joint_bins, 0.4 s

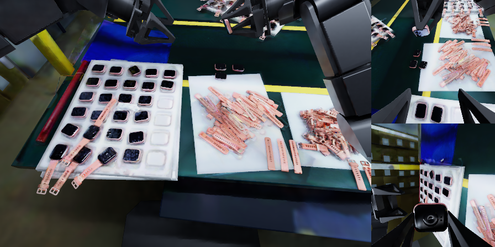R joints -51 24 30 -87 -97 -40 71, 657 -89 228, 22 83 -51, 4 -53 -85, 43. L joints 75 -37 -74 76 74 -49 -33, 618 63 236, 9 -84 -54, -100 -7 -7, 64. Torso joints 140. Base. Camera 219 26 464, 51 0 -86, 0 -100 0

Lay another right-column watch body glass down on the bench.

120 143 156 133 138 131 125 81 131 129 120 124 124 123 103 167 128 128 128 128
